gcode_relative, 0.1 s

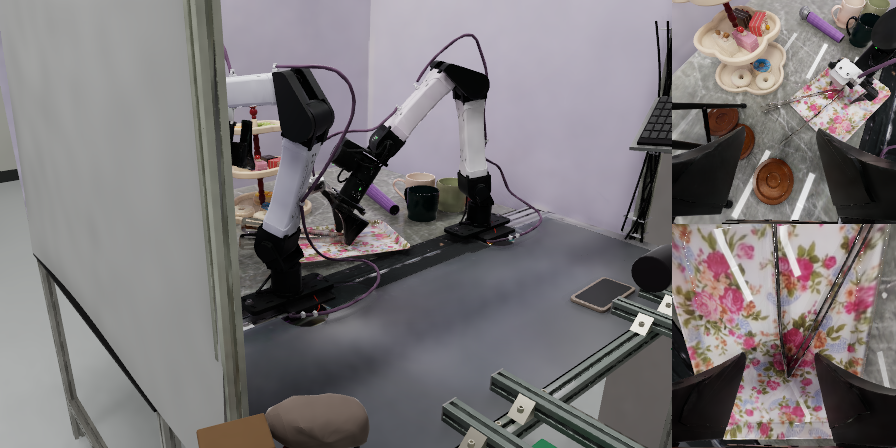R 163 30 36, 21 51 -84, 92 -39 0, 87. L 250 270 247, 44 -83 -34, -88 -47 0, 85. Camera -881 879 583, 73 -58 -36, -62 -78 0

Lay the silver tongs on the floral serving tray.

T1 G91 G1 X0.5 Y4.1 Z9.3 A-0.7 B0.4 C0.2 S79.8
T2 G91 G1 X0.0 Y0.0 Z0.0 A0.0 B0.0 C0.0 S86.3
